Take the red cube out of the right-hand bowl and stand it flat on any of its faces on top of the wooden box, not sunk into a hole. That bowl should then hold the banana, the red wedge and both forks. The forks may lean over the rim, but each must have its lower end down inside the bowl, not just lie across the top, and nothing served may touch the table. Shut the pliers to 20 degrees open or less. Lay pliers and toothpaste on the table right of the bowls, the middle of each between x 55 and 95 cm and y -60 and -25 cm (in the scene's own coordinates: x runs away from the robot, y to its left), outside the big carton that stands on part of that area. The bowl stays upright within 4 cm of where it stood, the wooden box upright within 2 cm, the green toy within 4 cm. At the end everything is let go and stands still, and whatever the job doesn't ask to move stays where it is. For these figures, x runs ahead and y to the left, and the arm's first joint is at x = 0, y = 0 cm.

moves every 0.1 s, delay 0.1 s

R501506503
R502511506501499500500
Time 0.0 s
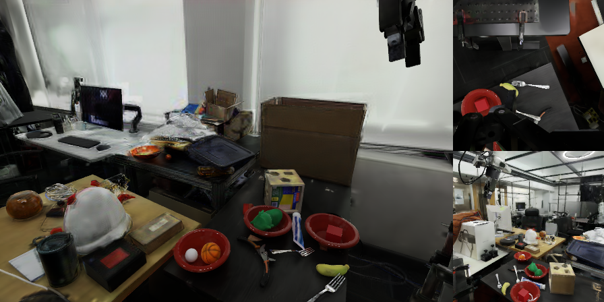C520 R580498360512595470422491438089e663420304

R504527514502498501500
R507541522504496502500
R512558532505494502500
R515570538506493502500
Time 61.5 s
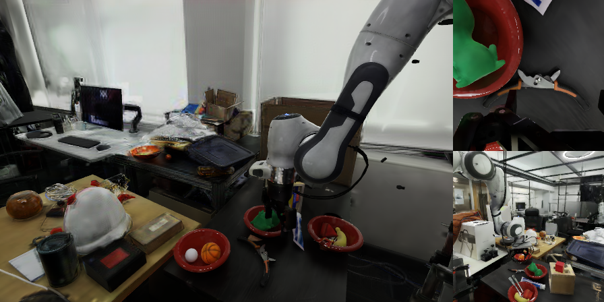C520 R539616397500600499533499406088e606462364

R493513508
R494511507
R494511507
R494511506
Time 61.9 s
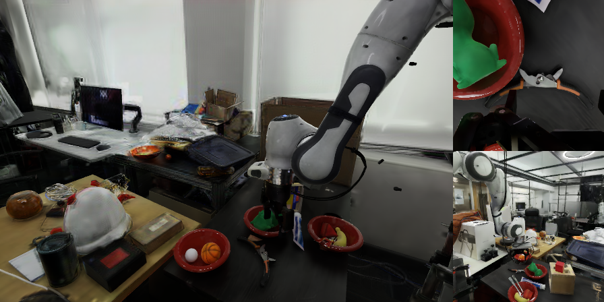C520 R538616398500600499531499405088e605464364

R494510505
R495508503
R497505502
R499501502
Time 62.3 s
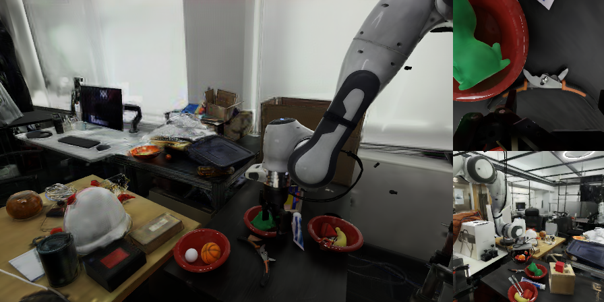C520 R537619399501600500531500405088e603466364

hold
R501498501
R501498500
R501498499
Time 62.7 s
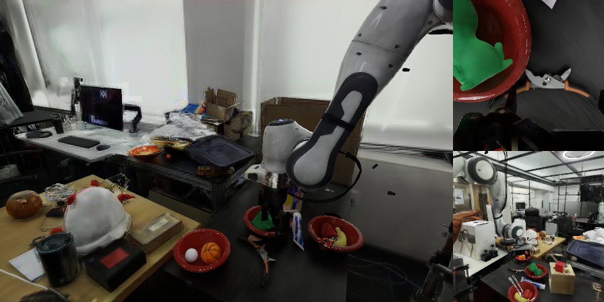C520 R537619400500600500530500405088e603466364

R501498499
R501498499
R501498499
R501498499
R501498499
R501498499
R501498499
R501498499
R501498498
R501498498
R501498498
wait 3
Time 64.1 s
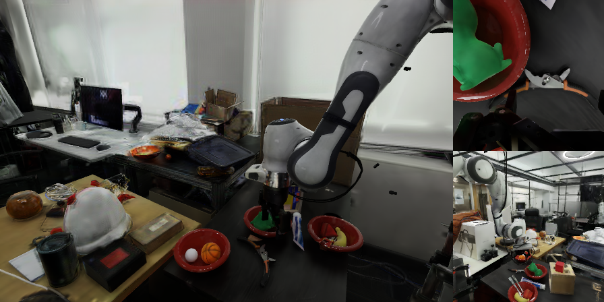C520 R537619399500600500531500405088e603466364

hold
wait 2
R499503498500495500500
R498504496500491500500
R497509490500478500487
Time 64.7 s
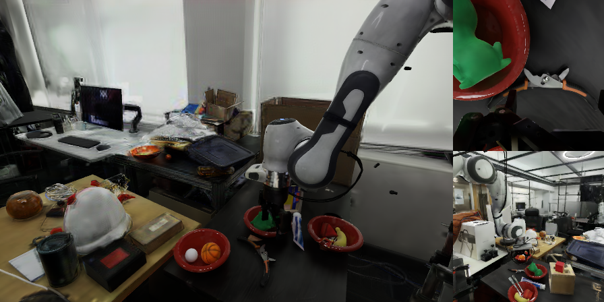C520 R537619399500600500534500406088e603466364

R496513486500467500487
R495518483500458500478
R494522482500454500488
R493525482501452500477
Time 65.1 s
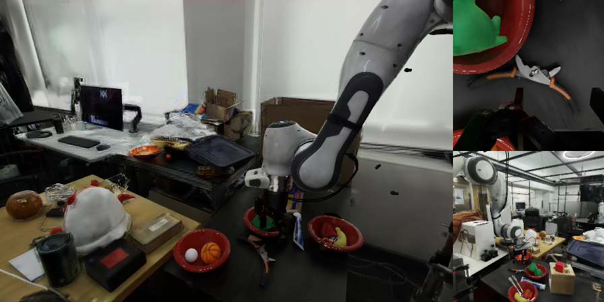C520 R536621393500600499566499425065e604467365

R493526482501451500487
R491526483501450500478
R490526485501450501486
R490528490501459501484
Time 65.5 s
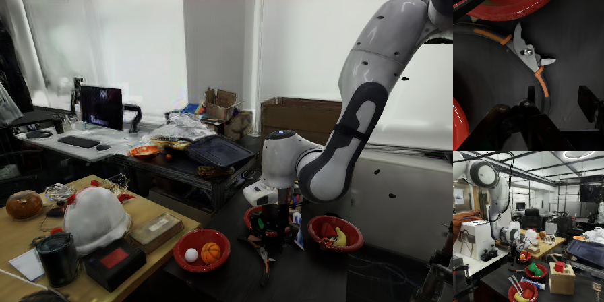C520 R535625385501600499594499467044e603470367

R490531494501467501492
R491536499501480501500
R492540502501489501500
R492538504501495501500
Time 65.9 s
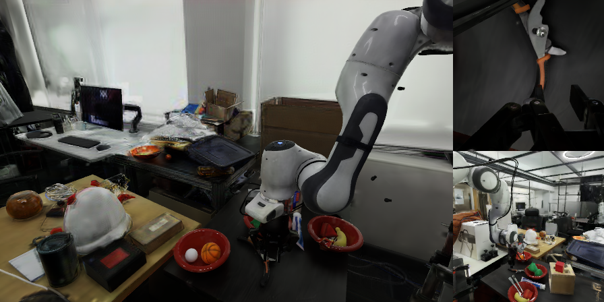C520 R535632382501600499600499492035e602475368

R493535506502497501500
R493529508502498501500
R493525509503498501500
R494519509503498500500
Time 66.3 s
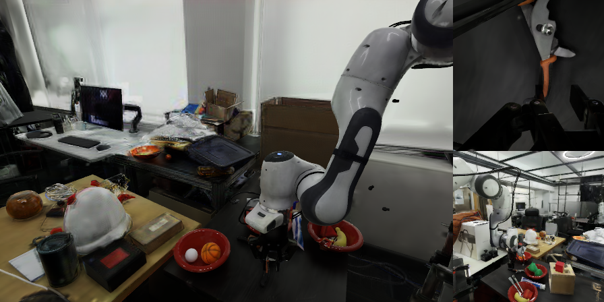C520 R535638382500600497600499493035e601481369

R494516508503498500500
R495513508503498500500
R495512507503498500500
R496512507503498500464
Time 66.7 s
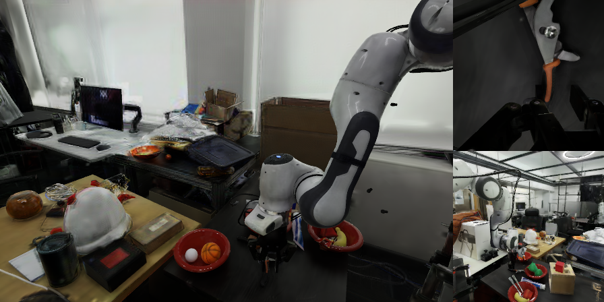C520 R534639382500600497600500493035e601482370

R496512506503498500464
R497511505502499500467
R499509503502500499477
R503509502501501499486
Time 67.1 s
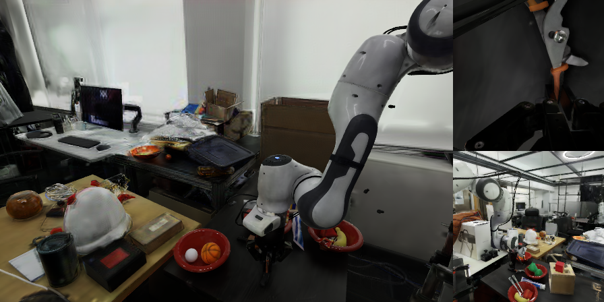C520 R532639383499600499600501495012e600483369

R504509502501501499488
R504509502501501499488
R504509502501501499489
R504509502
R504509502
R504509502
R504509502
R504509502
R504509502
R504509502
R504509502
R504509502
R504509502
R504509502
R504509502
R505508497
R507507492
R509507483
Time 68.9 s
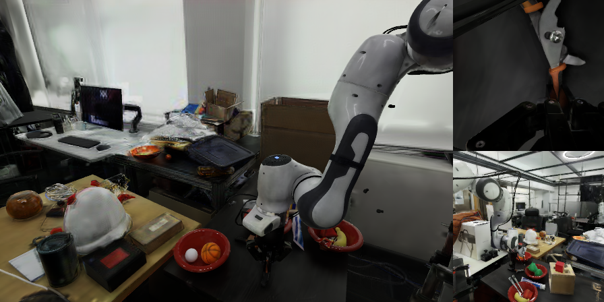C520 R532639383499600500600501496011e600483369

R512507475
R514508466
R517508458
R500500500500500500500
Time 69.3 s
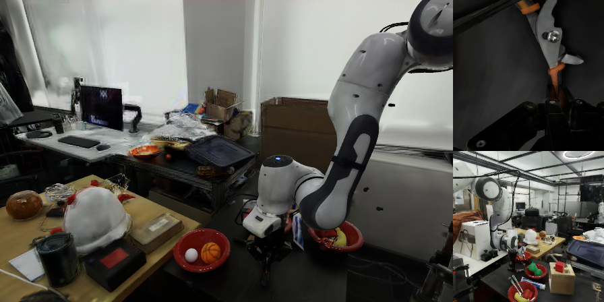C520 R532639383498600502600502496010e599483368

hold
R500500501
R500500501499500500514
R500500501499500500520
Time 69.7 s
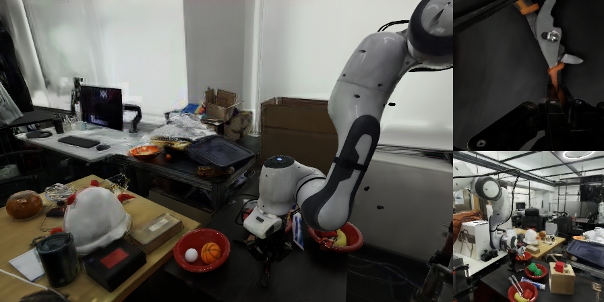C520 R532639383498600503600502497009e598482367

R500500500499500500520
R501500500499500499511
hold
hold
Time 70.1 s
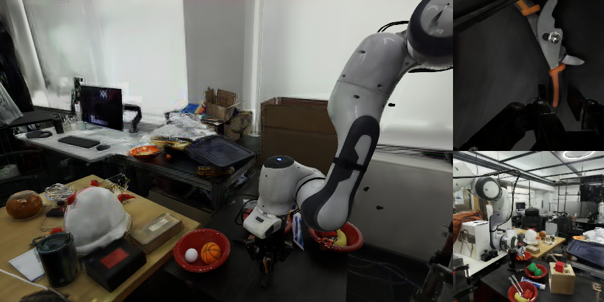C520 R532639383498600503600503497029e599483367

R502499499
R502499499
hold
hold
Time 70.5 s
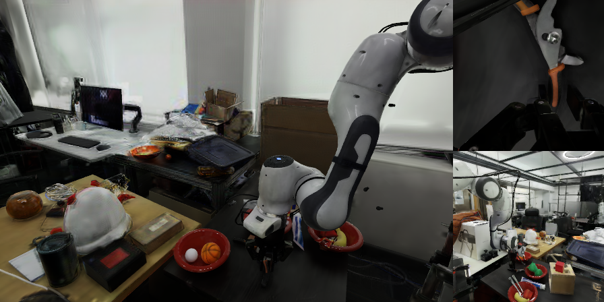C520 R532639383498600502600502497029e599483368

hold
hold
R500502501499501500500
R500505501498502499500
R500508500498502498500
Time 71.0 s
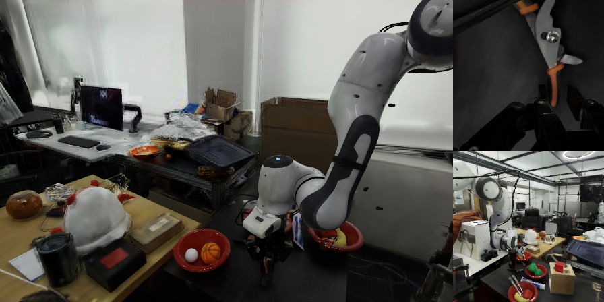C520 R532639383499600502600501497029e599483368

R499510500497502498500
R499509499497502499500
R498507499
R498505499
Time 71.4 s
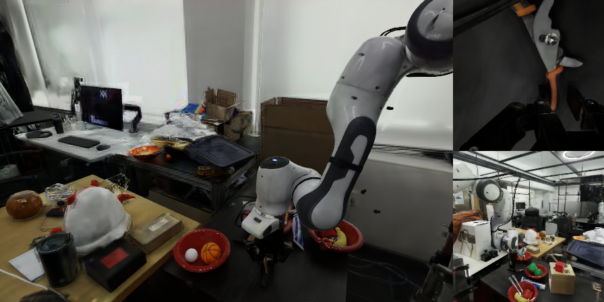C520 R532641383501600500600499495029e599485369

R499503499
R499502499499501500471
R499501499499501500471
R499501499500500500474
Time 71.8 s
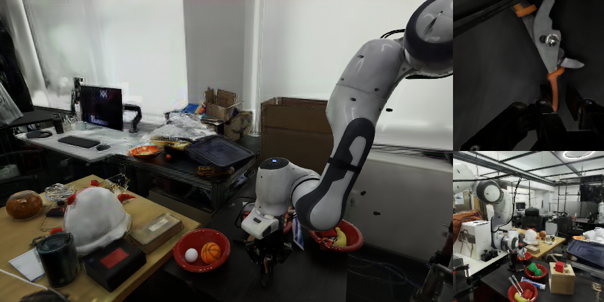C520 R532642383501600499600499495016e600486369

R500501499500500500484
R500501499500500500484
R500501499500500500484
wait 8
R501498498
R501495497
R503495492
R505495487
R508494477
R512494467
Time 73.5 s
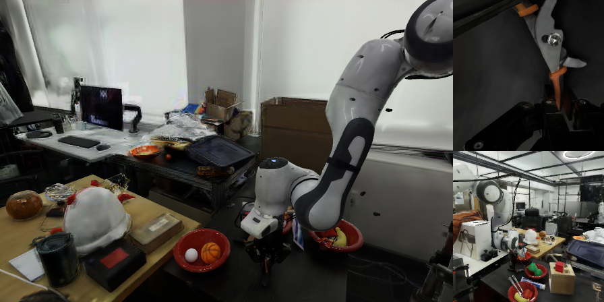C520 R532642383501600499600499495016e599485369

R514495463
R515496464
R500500500500500500490
hold
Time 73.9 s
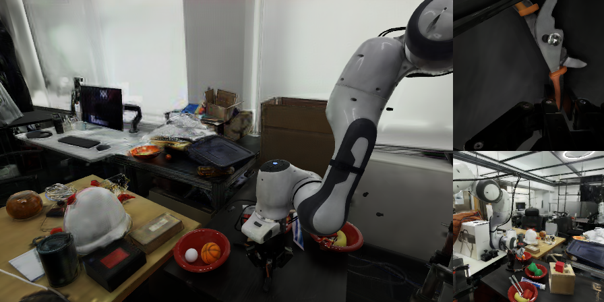C520 R532642379501600499600499496016e598485368

R498499507
R498499507
R498494507
R498489507
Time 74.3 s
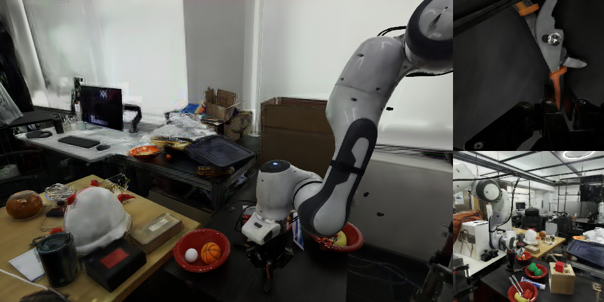C520 R532642379501600499600499496016e598484367

R499481504
R501474502
R506474492
R512475483
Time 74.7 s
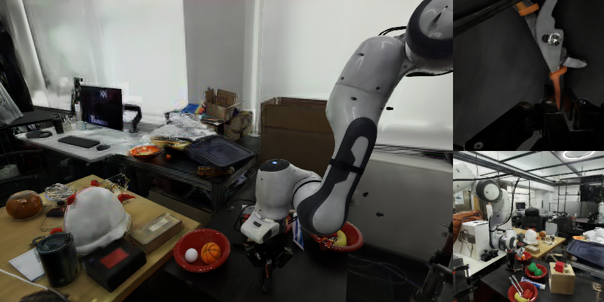C520 R531640379501600499600499496016e598483367

R516481480
R515487481
R510493489
R506497497502502502490
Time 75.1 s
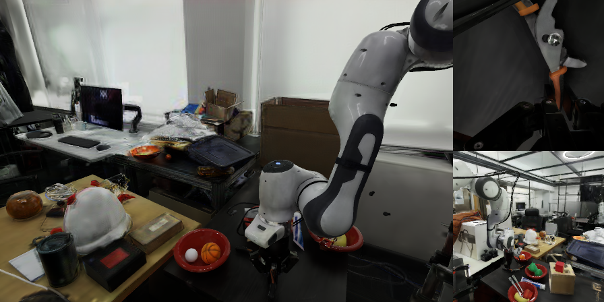C520 R535640372503600497600497497016e598481366

R503499503503502502490
R502501504503502502490
R502500504502502502490
R501499504502502502490
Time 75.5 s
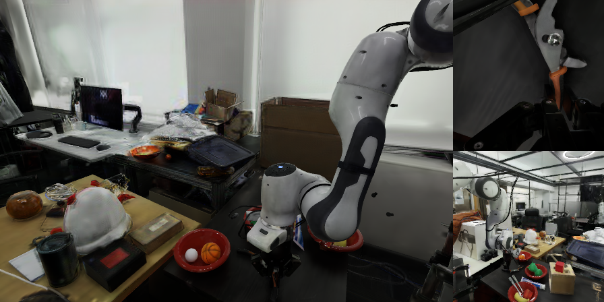C520 R536641371503600498600497497016e597482365

R501498504502502502518
R501498504502502502518
R501498504502502502518
R500497504502502502510
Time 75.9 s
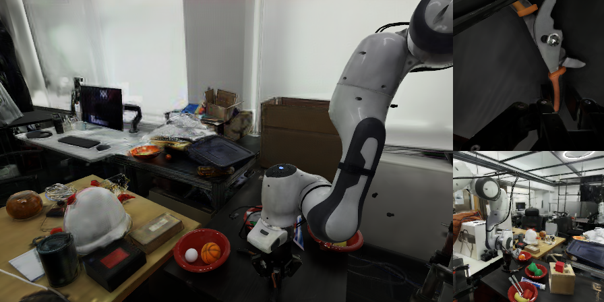C520 R536642372503600498600497497033e597482365

R500496503
R500496501
R501496500
R501496500
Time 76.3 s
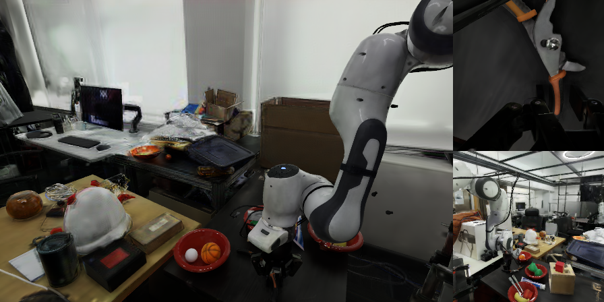C520 R536642372501600499600499495034e597482365

R501496500
R501496501
R501496501
R501497501
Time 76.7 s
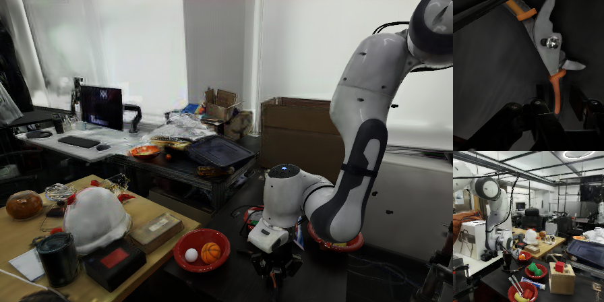C520 R536641372501600499600499495034e597482365

R501498500
hold
hold
hold
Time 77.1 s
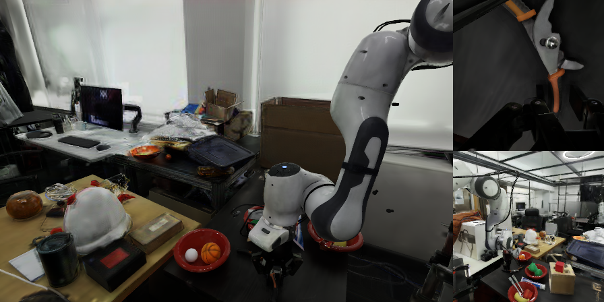C520 R536641372501600499600499495034e597480365

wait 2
R500493500
R500486500
R501471503500504500505
R502458505500508499505
R504461510499524499516
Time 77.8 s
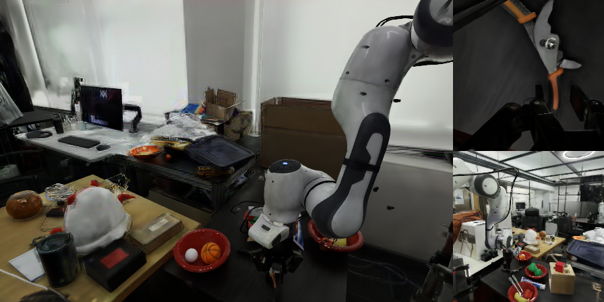C520 R535636374500600501600500493039e598477364

R507468513498539499513
R510478516498549499523
R511486517498553499514
R510489519498554499525
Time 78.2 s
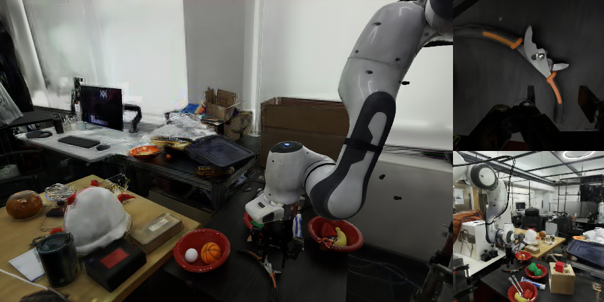C520 R536627379499600501588501452060e600470363

R507490519499555499516
R504491517499550500518
R503492515499545500509
R502494509499534500511
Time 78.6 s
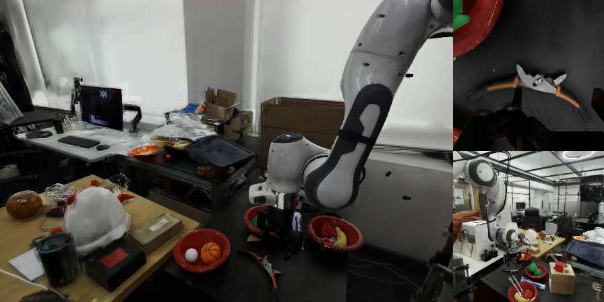C520 R538625386500600500552500415086e600467362

R501496506499525500500
R501498501499515500500
R500499499499509500500
R500500498499505500500
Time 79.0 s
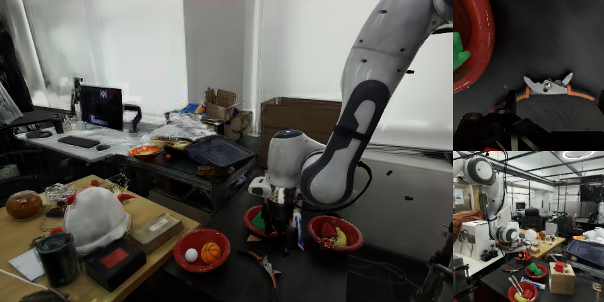C520 R539624388500600501535501406089e600466361

R500500497499503500500
R500500497
R500500497
hold
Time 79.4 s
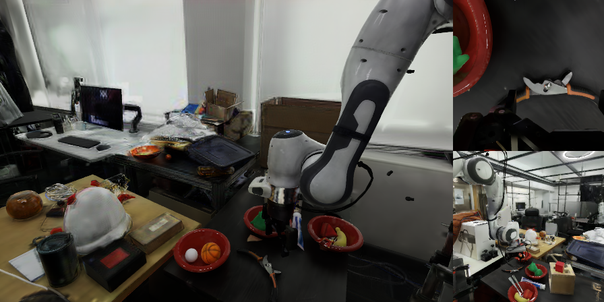C520 R539624388501600500532500405089e600466360

hold
hold
hold
hold
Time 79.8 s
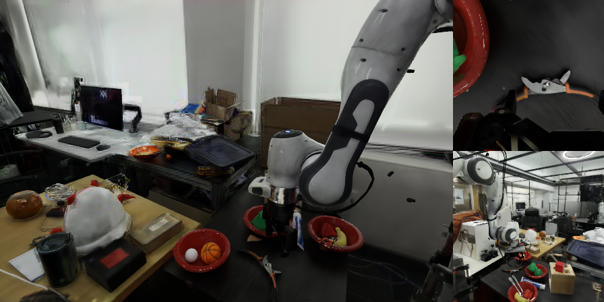C520 R539623387501600500531500405089e599466360

R500507502500495501500
R499513502500492501500
R499524503500489501500
R498535503499486501500
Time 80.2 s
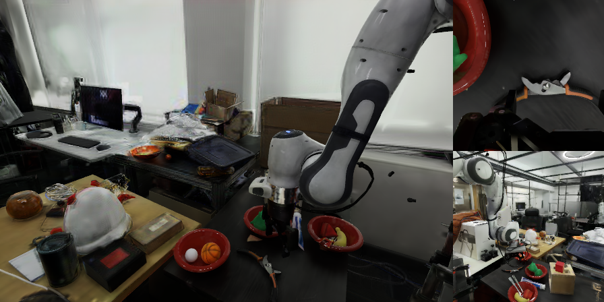C520 R539624387501600500536500407089e599467360

R497542503500489501500
R494545505500493501500
R493545506500496501500
R492545507501497501500
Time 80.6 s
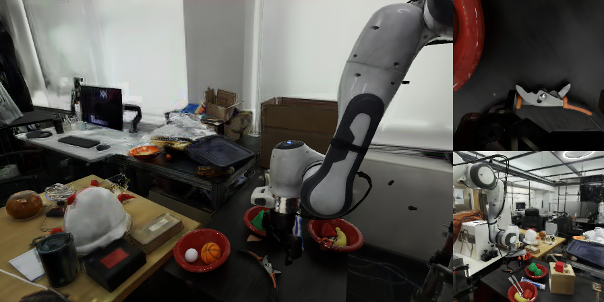C520 R541633386501600499543498410089e597473362

R491538507
R491533506
R491524506
R491517505
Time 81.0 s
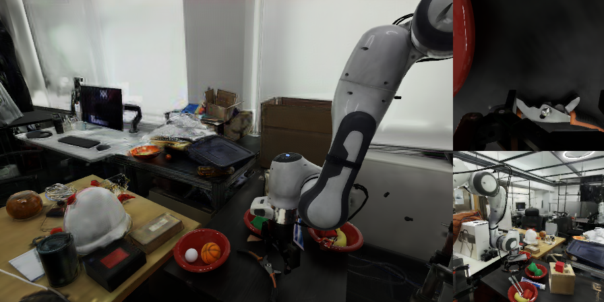C520 R540640387501600499543499410089e596479363

R492513505
R493511505
R494511504
R495511504
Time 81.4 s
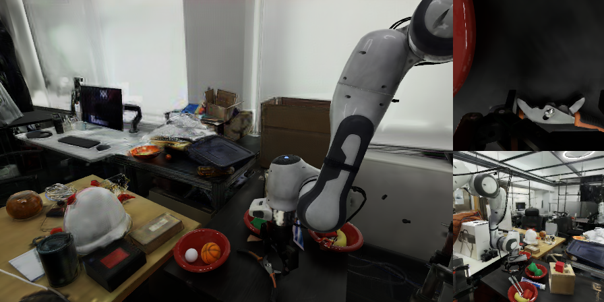C520 R539641387500600499544499410089e595481363

R496510503
R497508502
R498505501
hold
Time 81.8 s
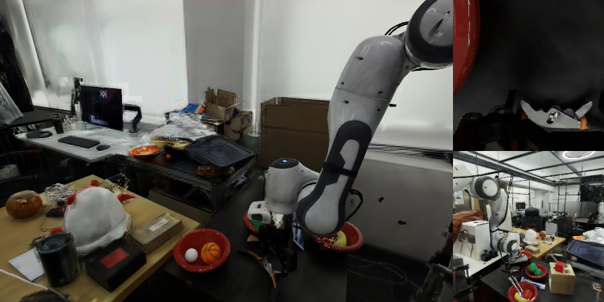C520 R539644388500600500546500411089e595483363

hold
R500497500
R501497500
R501497499
